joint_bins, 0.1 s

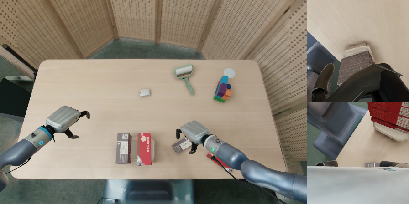R joints 42 -56 22 -117 -21 20 -63, 307 -156 167, -51 36 -78, 79 56 -26, 70, tips -21 85 127, -37 142 137, -41 83 88, -49 72 69, -62 80 53. L joints -7 -59 -56 -109 3 3 89, 370 276 211, -19 -43 -88, 92 -39 0, 77, tips 17 76 131, 31 140 140, 31 77 82, 45 70 68, 61 81 61. Camera 223 -27 897, 36 1 -93, 2 -100 0

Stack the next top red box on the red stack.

123 127 122 123 139 150 131 201 128 128 128 128 128 128 128 128 128 128 128 128 128 128 128 128 128 128 128 128 128 128 211 128 128 128 128 128 128 128 128 128 128 128 128 128 128 128
